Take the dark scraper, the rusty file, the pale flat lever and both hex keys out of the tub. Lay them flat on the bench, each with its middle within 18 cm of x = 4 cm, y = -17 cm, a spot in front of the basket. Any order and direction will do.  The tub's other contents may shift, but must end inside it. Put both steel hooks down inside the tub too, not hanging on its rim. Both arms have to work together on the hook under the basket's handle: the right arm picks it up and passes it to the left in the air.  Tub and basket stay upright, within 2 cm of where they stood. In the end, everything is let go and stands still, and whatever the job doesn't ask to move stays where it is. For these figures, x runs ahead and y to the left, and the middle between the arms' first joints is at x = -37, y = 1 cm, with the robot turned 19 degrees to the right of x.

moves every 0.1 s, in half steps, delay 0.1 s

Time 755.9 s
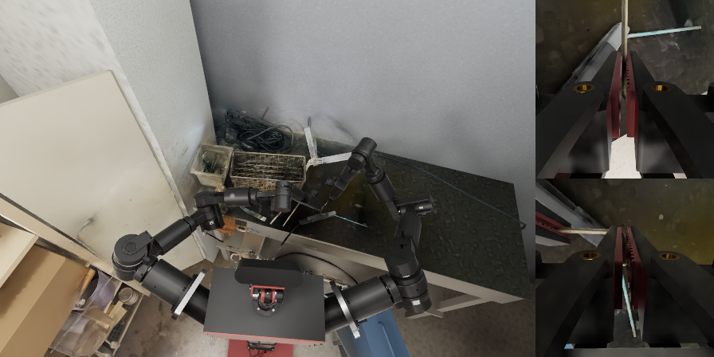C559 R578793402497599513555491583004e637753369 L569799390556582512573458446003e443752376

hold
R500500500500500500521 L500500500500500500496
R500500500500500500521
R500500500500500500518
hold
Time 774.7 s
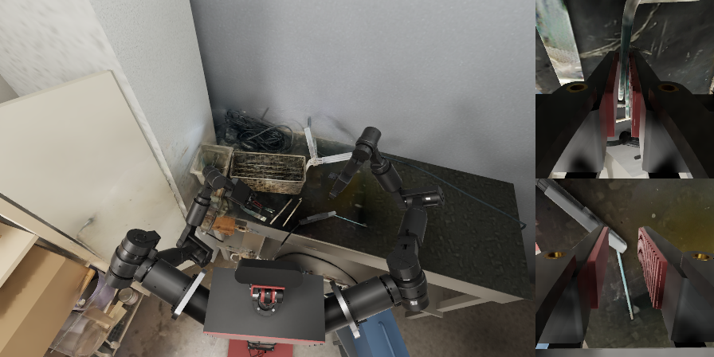C559 R578779401497599513555491583023e638740373 L499824405557582499538475589007e421794347

L496508500500502502514
L496504502500500502513
L498502500500500500511
hold
hold
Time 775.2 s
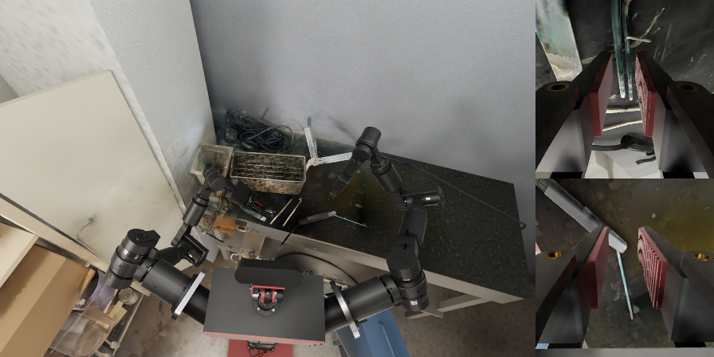C559 R578779401497599513555491583023e638740373 L498825406556583499539475589018e416795349

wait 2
L500488500
L500476500
L500470502e474490528
L500472500e464488533
L498474500
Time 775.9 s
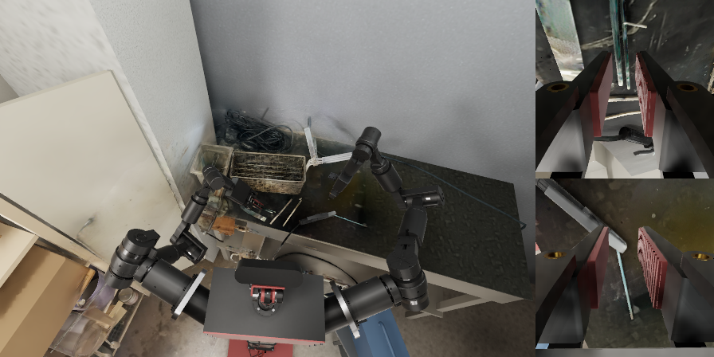C559 R578779401497599513555491583023e638740373 L498820405557582498538476589018e414793353

L498472502
L500470502e478486528
L500472502e470484530
L496474502
L498472502
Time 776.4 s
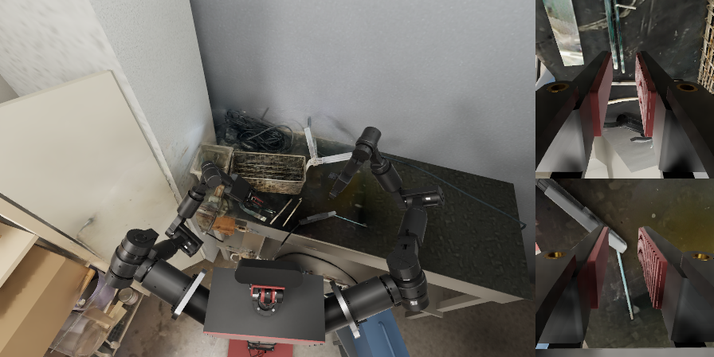C559 R578779401497599513555491583023e638740373 L498813406557582499538475589018e409790359

L500470500
L500472500e482484525
L500484500e479488520
L498496504
L500500502
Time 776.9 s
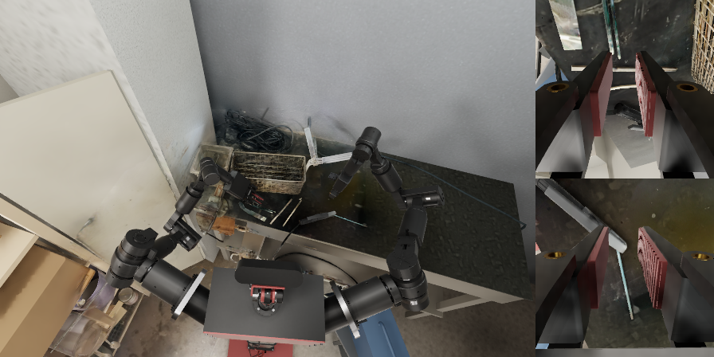C559 R578779401497599513555491583023e638740373 L498807405557582498539475589018e408787363

hold
hold
hold
hold
hold
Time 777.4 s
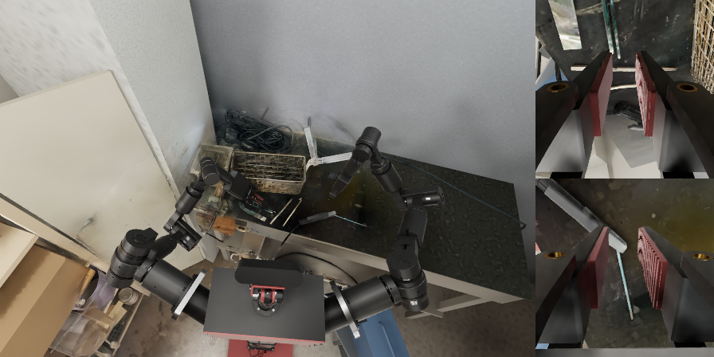C559 R578779401497599513555491583023e638740373 L498807405557582498539475589018e408787364

hold
hold
hold
hold
hold
